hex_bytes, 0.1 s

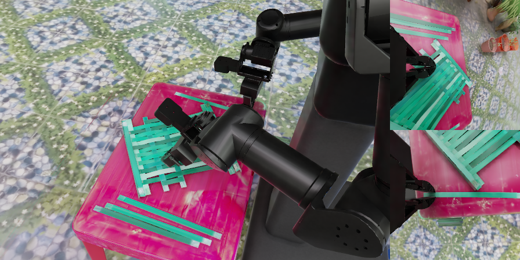R 184 753 764, 0 100 0, 39 0 92, 13. L -72 703 522, -52 81 27, 46 0 89, 0. Camera 767, 1 74 67, 100 -1 0

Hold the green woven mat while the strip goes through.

7FB8037FF800800800FFF800800800800800800FFF
